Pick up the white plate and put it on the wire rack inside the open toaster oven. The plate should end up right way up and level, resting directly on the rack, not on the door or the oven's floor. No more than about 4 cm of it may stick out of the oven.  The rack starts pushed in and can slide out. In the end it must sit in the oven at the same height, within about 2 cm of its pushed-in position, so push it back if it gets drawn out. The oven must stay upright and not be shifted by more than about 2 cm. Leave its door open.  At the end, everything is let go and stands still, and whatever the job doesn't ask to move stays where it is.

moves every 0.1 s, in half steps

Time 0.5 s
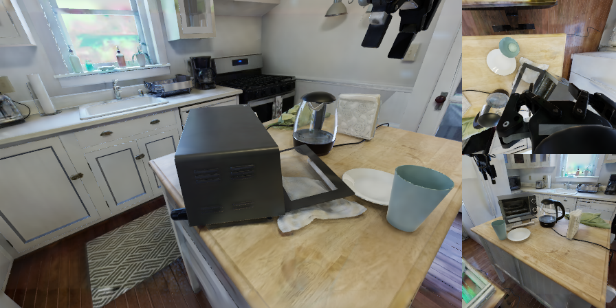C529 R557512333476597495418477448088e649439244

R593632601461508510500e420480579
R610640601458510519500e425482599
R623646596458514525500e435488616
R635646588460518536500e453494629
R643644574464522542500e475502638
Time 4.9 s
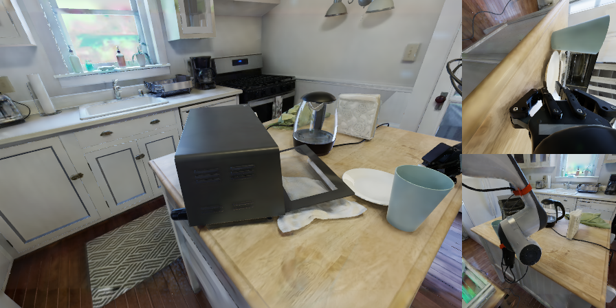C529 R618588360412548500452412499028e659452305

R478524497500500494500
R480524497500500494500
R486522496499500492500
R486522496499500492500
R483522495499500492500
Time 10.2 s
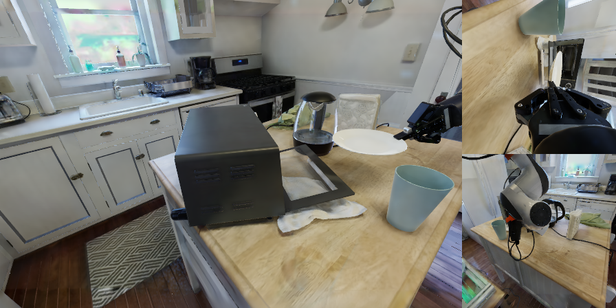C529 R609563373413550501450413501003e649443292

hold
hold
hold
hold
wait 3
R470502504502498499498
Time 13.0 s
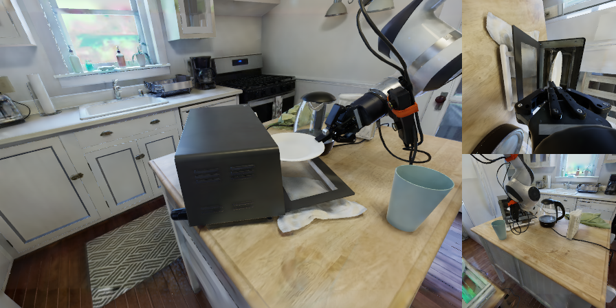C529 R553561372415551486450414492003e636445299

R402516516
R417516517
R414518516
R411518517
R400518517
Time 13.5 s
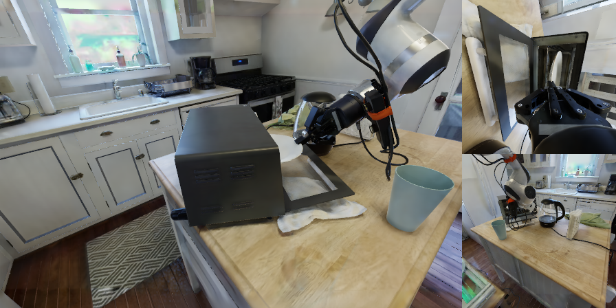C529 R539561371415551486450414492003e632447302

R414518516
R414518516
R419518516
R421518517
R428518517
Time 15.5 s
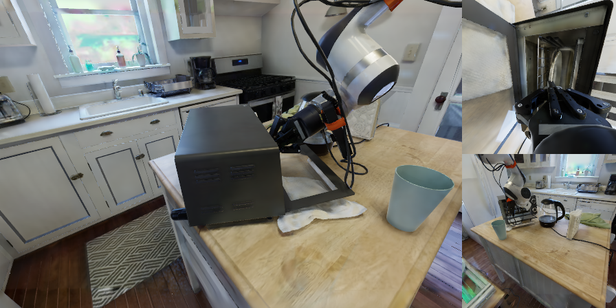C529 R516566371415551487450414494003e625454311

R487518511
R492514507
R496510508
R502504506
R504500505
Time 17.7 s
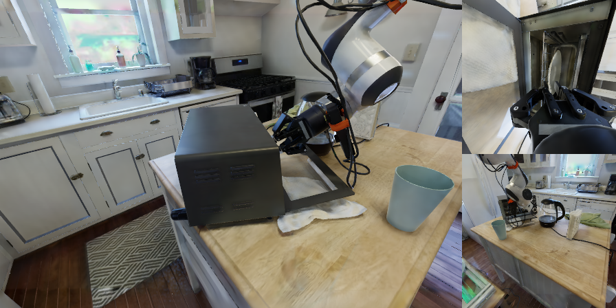C529 R520567374414550490450413494025e626454311

R587458499
R588430496
R578396493
R569372490
R548406485497498492500
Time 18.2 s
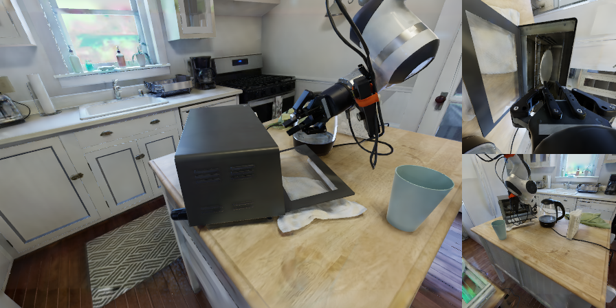C529 R535550377413548490453412491025e631446301

R529448481495498493500
R518490479495498491500
R513512483494498494500
R511520488492498494500
R508518493494498496500
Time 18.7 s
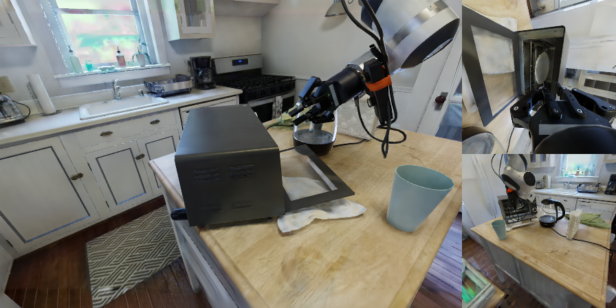C529 R537545375414550489451413491025e631443293

R506512498
R503506501
hold
R497500503
R495498504
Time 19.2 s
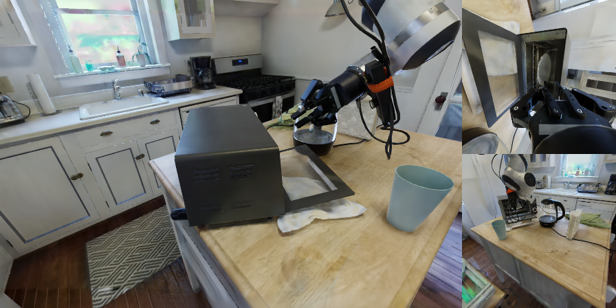C529 R538547374415551488450414493025e632443294

R495498504
R495496504
R496496506
R498498505
R499500504
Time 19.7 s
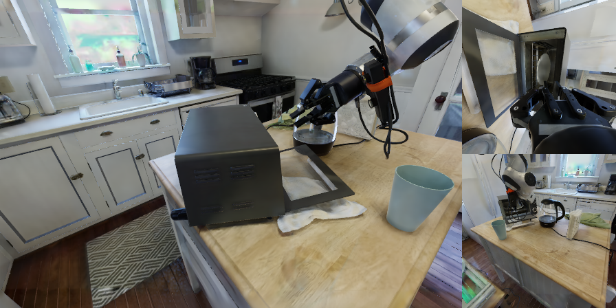C529 R538546375415551488450414492025e632443294

hold
hold
hold
hold
hold
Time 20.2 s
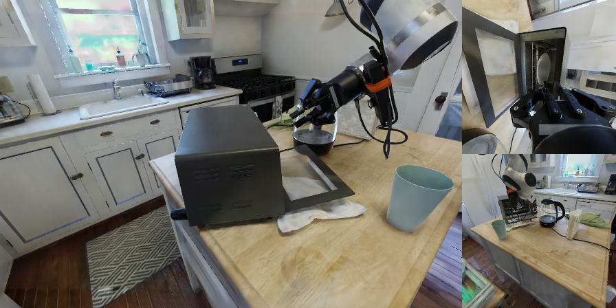C529 R538546375414550488450414492025e632443294

hold
hold
hold
hold
hold
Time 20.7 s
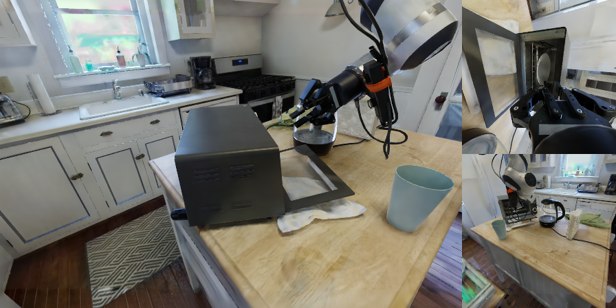C529 R538546375414550488450414492025e632443294

hold
hold
hold
hold
hold
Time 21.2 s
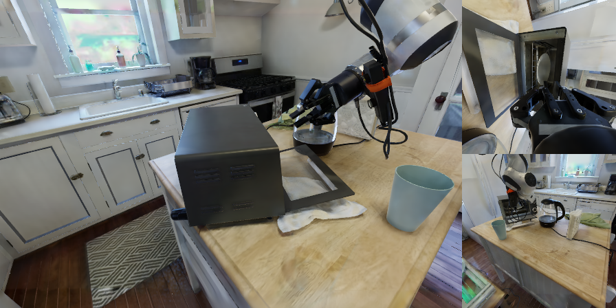C529 R538546375414550488450414492025e632443294

done
